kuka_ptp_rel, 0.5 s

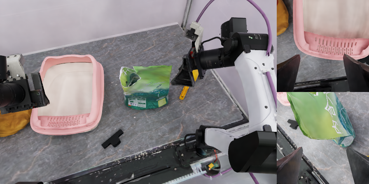R joints -21 60 67 -74 -56 -45, 211 -247 263, 50 70 -51, 69 -68 -26, 82. L joints -17 66 71 -58 -4 -10, 263 233 231, 59 -11 -80, -11 -99 6, 75. Camera -119 -2 745, 52 -16 -84, -30 -95 0

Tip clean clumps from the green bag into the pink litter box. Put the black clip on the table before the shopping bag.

R: PTP_REL {A1 -8.03, A2 0.01, A3 -6.41, A4 1.29, A5 5.53, A6 24.31}
L: PTP_REL {A1 -28.81, A2 13.82, A3 0.91, A4 -6.68, A5 -10.20, A6 -39.80}
L: GRIP(64.2)
